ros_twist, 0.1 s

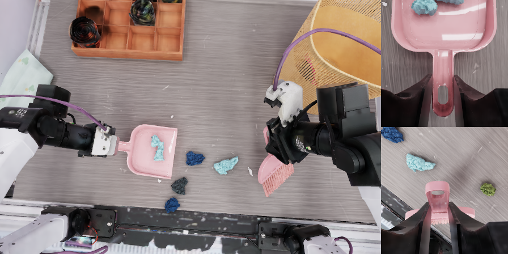R 238 -185 192, 21 44 -87, 66 -72 -20, 22. L 217 205 98, -4 -73 -68, -100 5 1, 25. Camera 161 -1 751, 18 1 -98, 7 -100 0

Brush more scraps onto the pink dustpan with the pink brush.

right_twist: {linear: {x: -0.027, y: 0.006, z: 0.038}, angular: {x: 0.43, y: -0.40, z: 0.29}}
right_gripper: {position: 0.000}
left_twist: {linear: {x: 0.085, y: -0.051, z: -0.030}, angular: {x: 0.07, y: -0.06, z: -0.27}}
left_gripper: {position: 0.000}
